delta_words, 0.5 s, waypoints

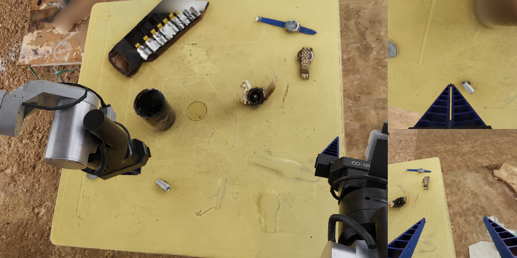R 158 691 181, 19 57 80, 97 2 -25, 103. L -310 798 182, 0 100 0, 95 0 30, 5. Camera 857, -21 93 32, 98 22 0

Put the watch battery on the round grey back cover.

L left 60 down 18 away 9 tipaway 0 close 5
